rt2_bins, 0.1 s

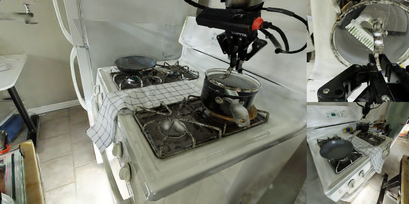R 710 -144 193, 31 0 -95, 3 100 1, 16. Camera 224 -375 348, 52 67 -53, 81 -59 4

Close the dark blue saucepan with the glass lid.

0 128 128 127 128 127 128 255
